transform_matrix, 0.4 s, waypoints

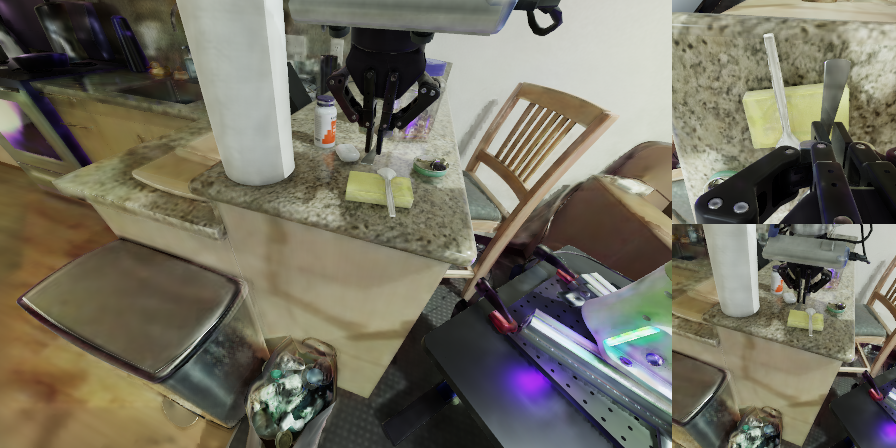R 352 365 109, 12 -15 -98, 70 71 -2, 8. Camera 97 570 238, 64 -38 -66, -47 -88 6
matrix: -0.704 0.700 0.124 0.352 0.683 0.714 -0.153 0.365 -0.195 -0.023 -0.980 0.109; gripper: 0.008

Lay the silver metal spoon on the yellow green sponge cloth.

matrix: -0.786 0.597 0.162 0.354 0.582 0.802 -0.133 0.371 -0.210 -0.010 -0.978 0.060; gripper: 0.000
